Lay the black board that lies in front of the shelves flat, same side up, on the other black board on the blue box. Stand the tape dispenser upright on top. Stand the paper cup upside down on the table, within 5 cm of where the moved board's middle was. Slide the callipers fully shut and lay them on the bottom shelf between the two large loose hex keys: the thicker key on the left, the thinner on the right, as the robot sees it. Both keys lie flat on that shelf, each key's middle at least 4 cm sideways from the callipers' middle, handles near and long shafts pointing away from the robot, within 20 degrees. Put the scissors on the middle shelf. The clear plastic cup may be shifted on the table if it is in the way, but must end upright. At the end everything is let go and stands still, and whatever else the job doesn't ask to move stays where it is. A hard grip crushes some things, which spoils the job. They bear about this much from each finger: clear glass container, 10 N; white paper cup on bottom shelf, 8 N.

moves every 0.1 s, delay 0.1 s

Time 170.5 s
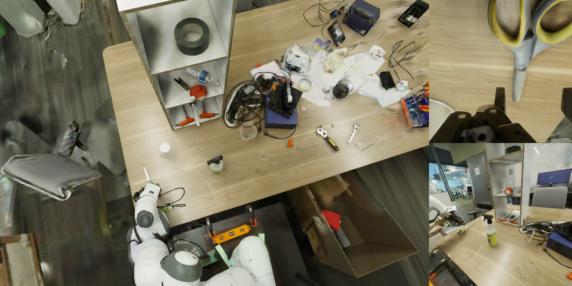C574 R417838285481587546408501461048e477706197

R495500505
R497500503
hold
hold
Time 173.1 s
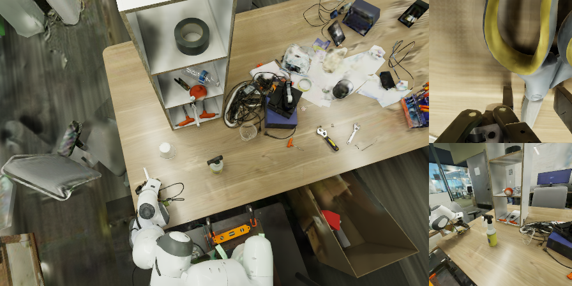C574 R414856294481586547408501462032e469721209

R501500499500500500472
R501500499499500500481
R502500499499500500482
R502500499499500500482
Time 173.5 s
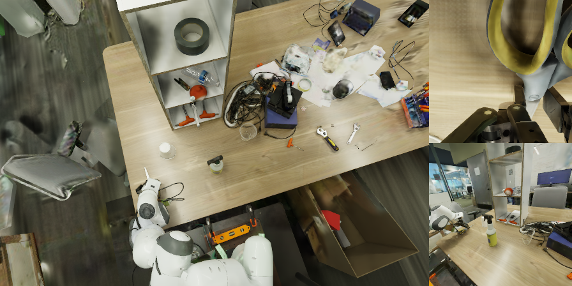C574 R413856294481586547408500461019e469721210

R502500499
R502500499
R502500498
R502500498
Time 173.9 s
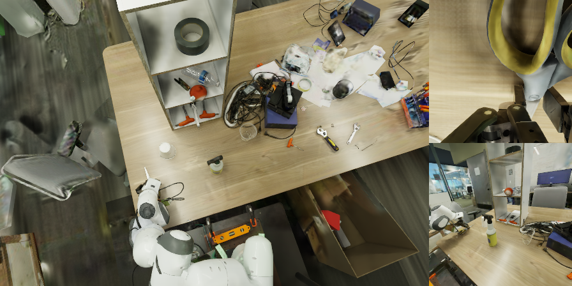C574 R413856295480586547408500461019e469721210

R502491498
R501481498
R501465498
R502450498
R503448494
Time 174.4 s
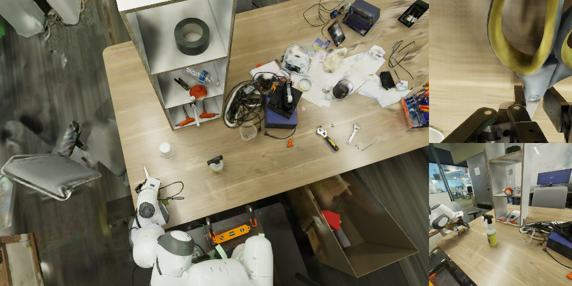C574 R413852296480585548408500461019e470719209

R503452491
R505467489
R506481490
R506490492
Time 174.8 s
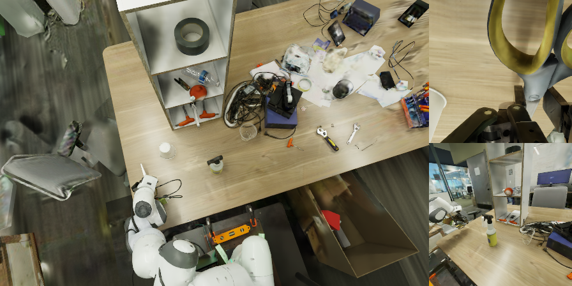C574 R412840296480586548408500461019e473711204

R506495494
R504495496
R502494496
R500494496
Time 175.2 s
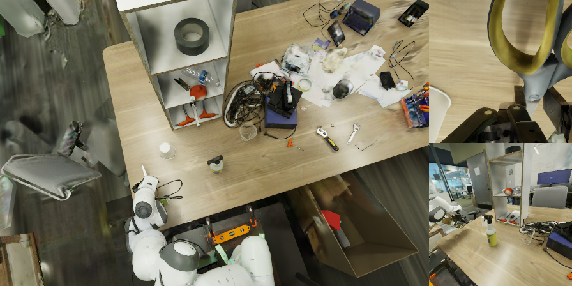C574 R414840295481586547408501461019e474710203

R499496497
R500498498
hold
hold
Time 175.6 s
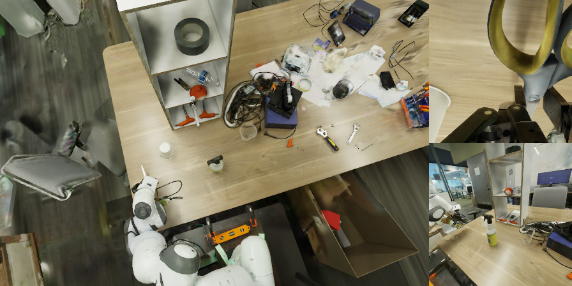C574 R414838294481586547408500461019e475709201

R500501502
R499501502
R499501502
R499501502
R499501502
R499501502
R499501502
R499501501
R499501501
R499501501
R498501501
R498501501
R498501501
R498501501
R504495505500499500490
R511488509499498501490
R524474517497496502490
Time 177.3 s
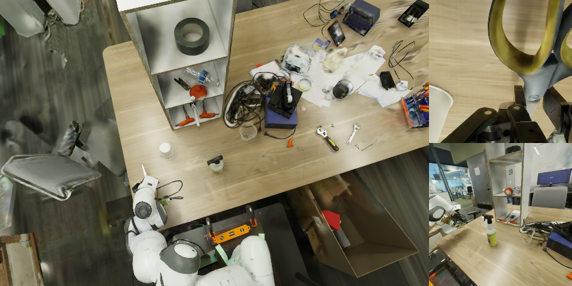C574 R415838295481586546408500462019e476708203

R535460524495493503490
R546446528493491504490
R552437528492490505490
R554432525492489506490
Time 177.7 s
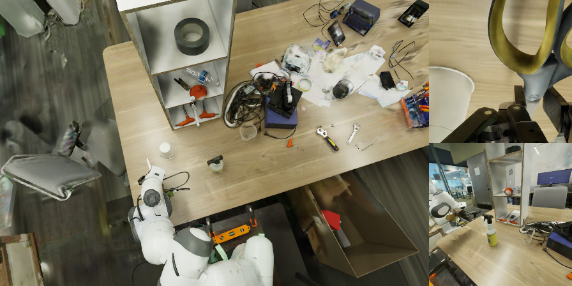C574 R423832305478588542409496460019e485700215

R555434519492488505490
R554438514491487505490
R553442512492487504490
R552446512492488504490
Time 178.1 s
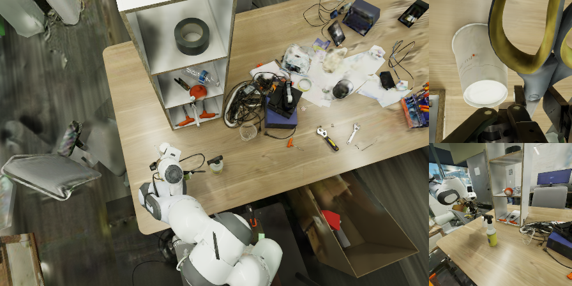C574 R439813317469589533412487454019e507686225

R551448513492489504490
R547449517494490504490
R543449522496492504490
R534448530499495504490
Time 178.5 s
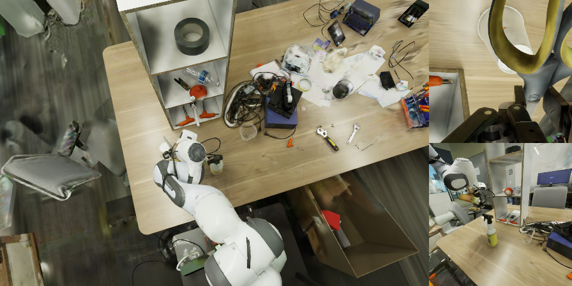C574 R454796326461589525417479448019e523679223

R527449536502498504490
R517450542506501504490
R509452546508504504490
R501455550511506504490
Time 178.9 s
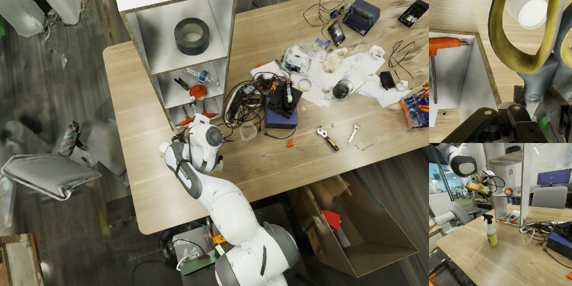C574 R463779339456585530418476448019e529677221

R496457554513508505490
R493467554512509504490
R491479553510509503490
R490489550508508502490
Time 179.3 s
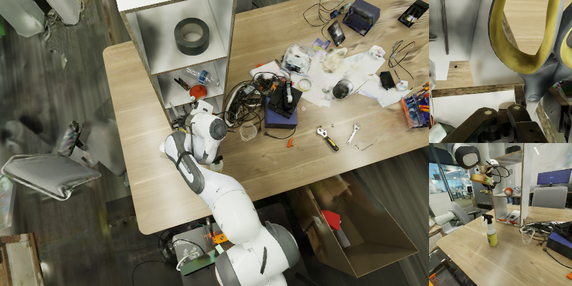C574 R463763354454578543416477451019e529677223

R489498551507507501490
R487502553506506501490
R488505548505505501490e480520534
R486510549504504500490e480524538
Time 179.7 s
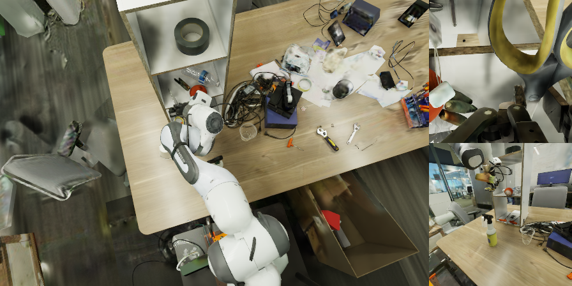C574 R461760367455574551413478455019e524681229

R484514550503503500490
R486514541
R484517542
R483518541
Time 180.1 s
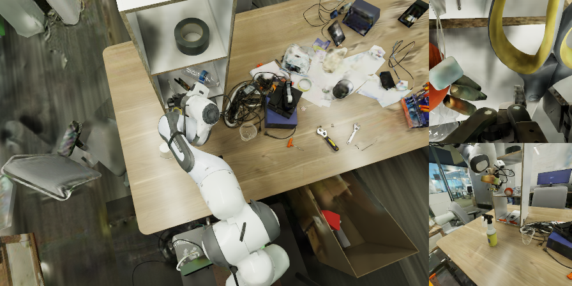C574 R458762378456572554413479456019e520686238

R484516536
R484516533
R485515529
R486514525
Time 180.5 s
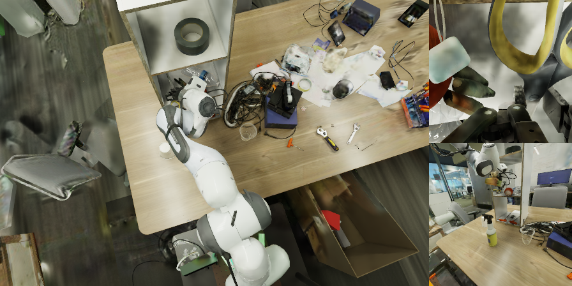C574 R456765388456571555412479457019e516692245

R488512521
R489511517
R490510513
R491511509
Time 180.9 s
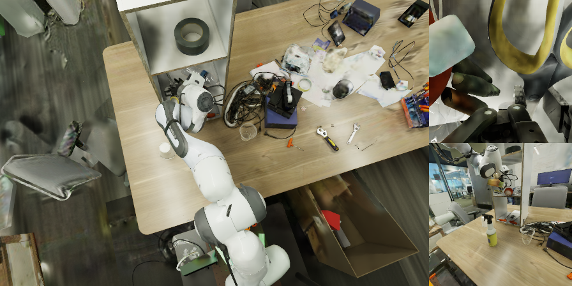C574 R454767393456571555412479457019e514697249

R492513507
R493515505
R493515505
R494513503
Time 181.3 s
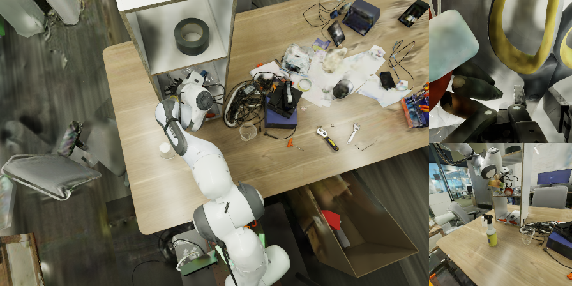C574 R453769395456571555412479457019e513699251

R494510502
R494507501
R494505501
R494505501
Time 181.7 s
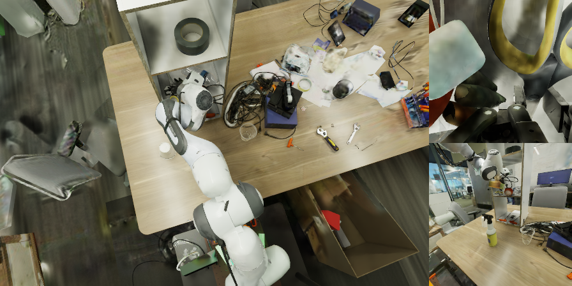C574 R453770396456571555412479457019e513700252

R495505500
R497505500
R498503500
hold
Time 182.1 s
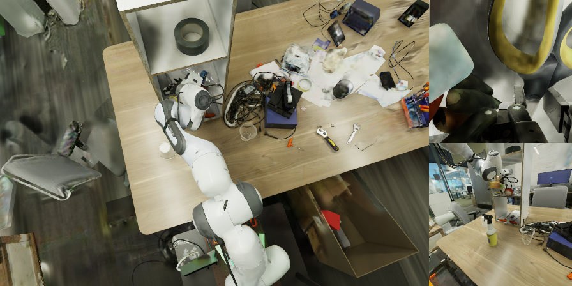C574 R452772396456572554412479457019e512701253

hold
hold
hold
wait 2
R501500499500500500515
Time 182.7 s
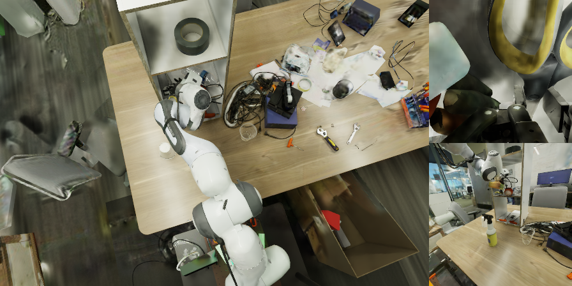C574 R452772396456572554412479457018e512701253

R501500499500500500515
R501500499500500500515
R501500499500500500508
hold
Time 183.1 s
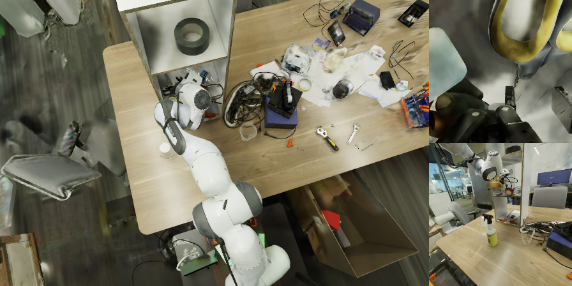C574 R452772396456572554412479457033e512701253

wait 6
R501494495
R502488492
R507479480
R511473469
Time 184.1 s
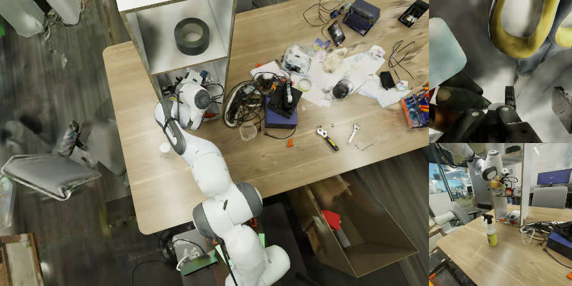C574 R452770396456571555412479457033e513700252

R516474457
R519477451
R521483450
R521488454
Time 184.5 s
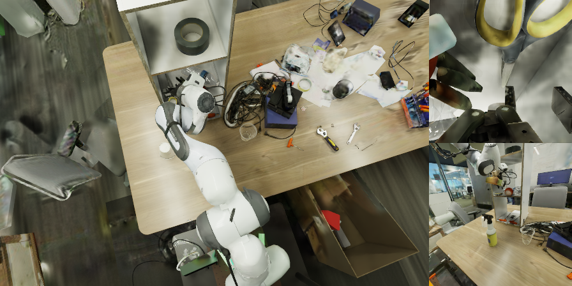C574 R454762388455571554413477457033e516693245

R519492461
R517494468
R515496474502500497500
R513497479502500497500
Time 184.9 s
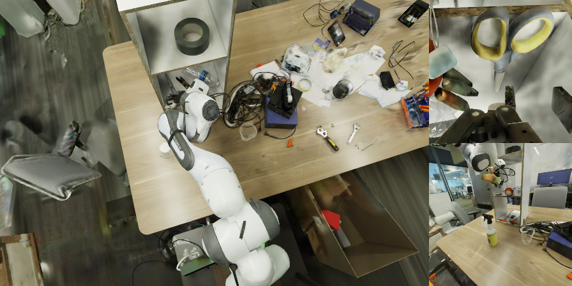C574 R458759378455572553413477457033e521686237

R511497484502500498500
R509497487502501498500
R509497488503501498500
R508497488503501498500
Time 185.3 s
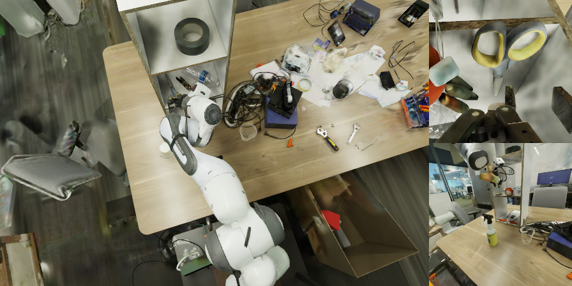C574 R460758374455573552413477457033e523683234

R508496488503501498500
R508497490503500498500
R507497493503501498500
R506498496503501498500
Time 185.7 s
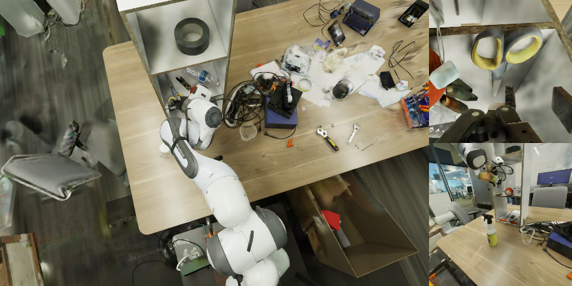C574 R461758371455573552413477457033e524682232

R505499498502501498500
R504499498
R504499499
R503499499
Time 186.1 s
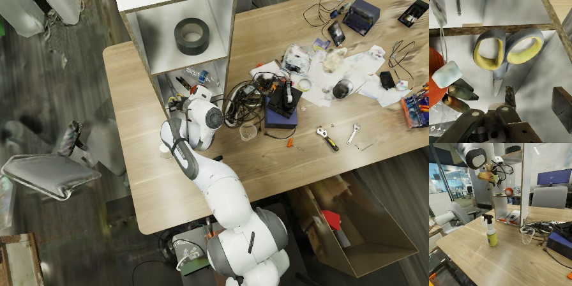C574 R462757371456573553413479457033e524681231

R502499499
hold
hold
hold
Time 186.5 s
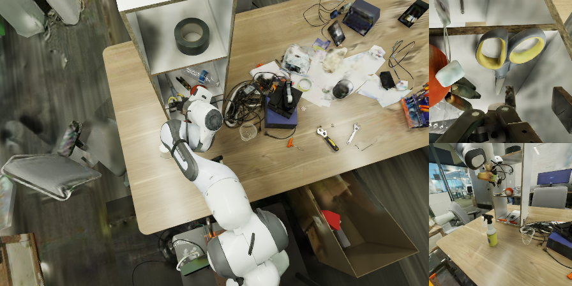C574 R462757370457572554412480457033e524681230

hold
hold
hold
hold
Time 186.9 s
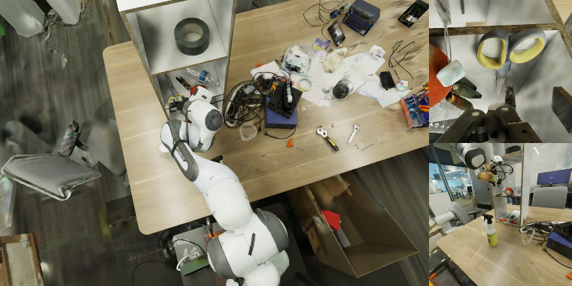C574 R462757370457572554412480457033e524681230

hold
hold
hold
hold
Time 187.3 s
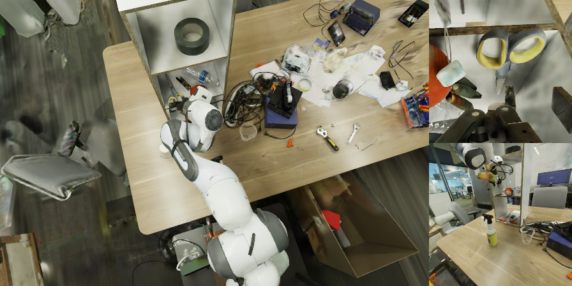C574 R462757370457572554412479457033e524681230

hold
hold
hold
hold
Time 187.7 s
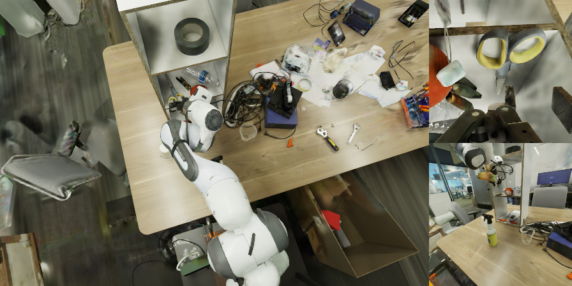C574 R462757370457572554412479457033e524681230

hold
hold
hold
hold
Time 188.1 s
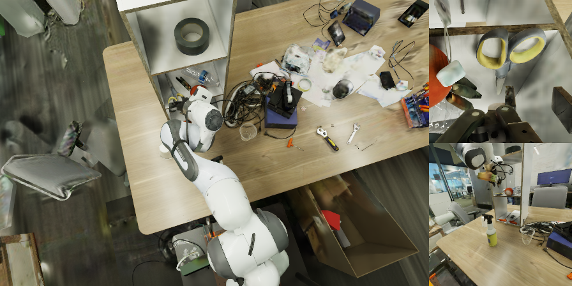C574 R462757370457572554412479457033e524681230

done
